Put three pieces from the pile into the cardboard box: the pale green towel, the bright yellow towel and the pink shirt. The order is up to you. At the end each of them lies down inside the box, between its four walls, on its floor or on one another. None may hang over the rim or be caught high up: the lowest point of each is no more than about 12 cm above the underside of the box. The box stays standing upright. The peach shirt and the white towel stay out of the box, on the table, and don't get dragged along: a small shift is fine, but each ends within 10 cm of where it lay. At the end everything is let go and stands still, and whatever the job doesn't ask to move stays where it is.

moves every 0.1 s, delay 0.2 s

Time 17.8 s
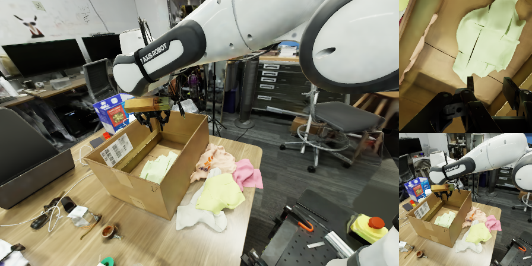C536 R457589382496600506402497481043e555501307

R600510438497472499505
R596507442498472501500
R591511445499472502505
R588516448499472502500
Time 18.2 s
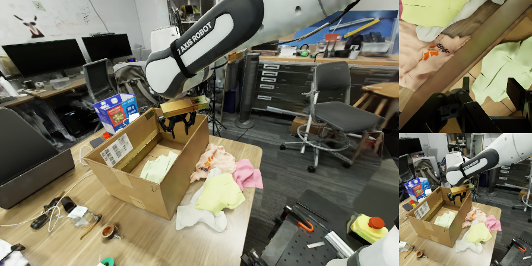C536 R484591369499600502410500456049e572487296

R578534454499473502500
R569548460500473502500
R552565469500473503500
R538576476500473502500
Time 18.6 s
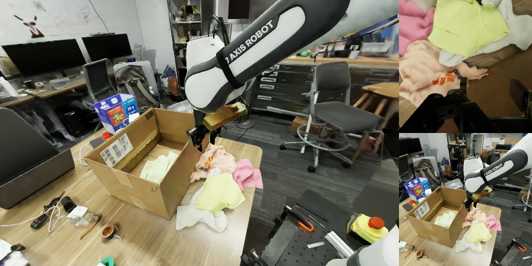C536 R508600358501600500424501435052e583481286

R524579484500474502500
R515581491500474501500
R508572498500477501500
R505563502500480500500
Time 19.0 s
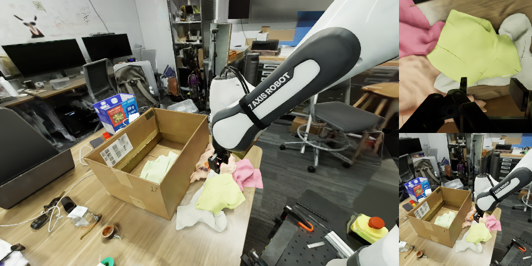C536 R518622350500600500442500419052e583482288

R502541505500486501500
R500522506500491501500
R498508507501494501500
R497500508501495502500
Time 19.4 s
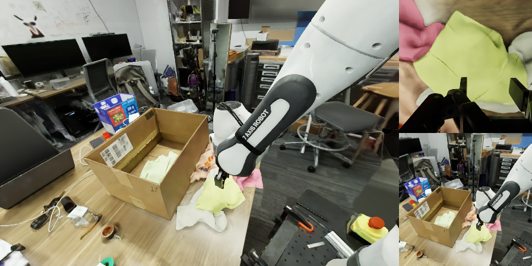C536 R520638349501600499454499411052e576485296

R496498508502496502500
R497498508501496502500
R498499506
R499500504
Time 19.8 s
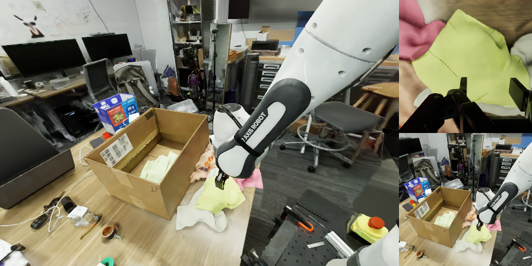C536 R520638350501600499456500410052e575486297

hold
R498501499
R498502498
R498502498
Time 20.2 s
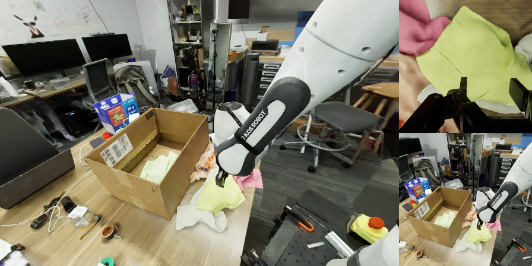C536 R520637351500600500458500409052e575486298

R498501498
R498501498
hold
hold
hold
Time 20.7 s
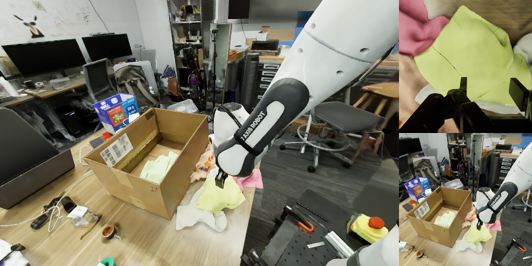C536 R519638351500600500458500409052e575486298

hold
hold
R501516501
R501532502
R501548503
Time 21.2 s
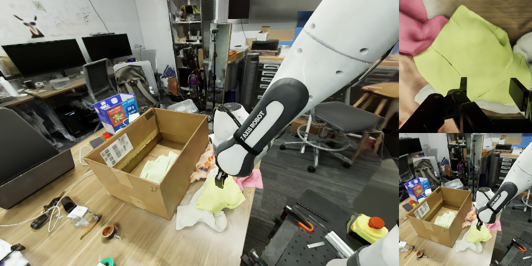C536 R519638351499600500458499409052e573487300

R502559504
R502557506
R502550507
R501539508
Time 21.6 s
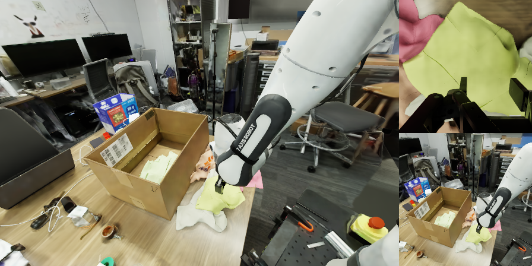C536 R519651350498600499457498410052e568493307

R500530507
R500519506
R501511505502499498500
R502507503502499498460
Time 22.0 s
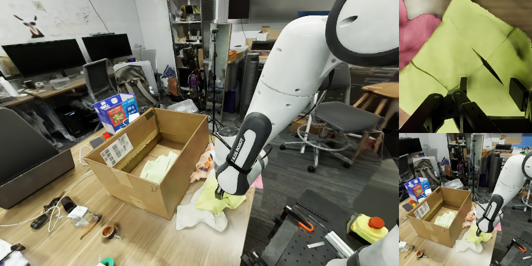C536 R519662352498600498457497410052e562499314

R503506502502499498460
R503505501502499498460
R505505501501500498460
R505505500501500498470
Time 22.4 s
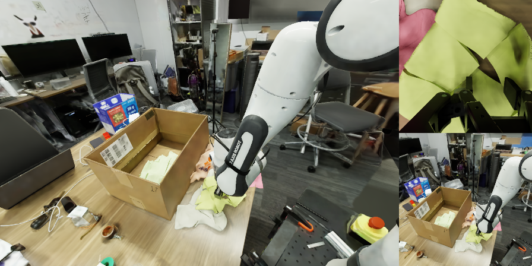C536 R518662352498600499457498410030e561501315

R503504501501500498479
R503502502502500498482
R502501501501500498483
R501500500501500499483
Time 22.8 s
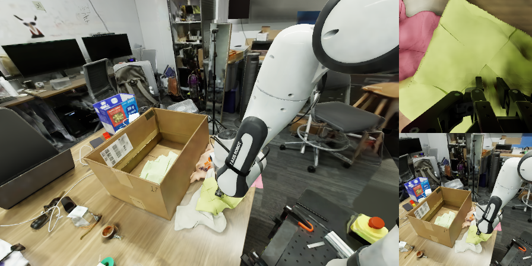C536 R519664352499600499458499409018e560501315

hold
hold
hold
hold
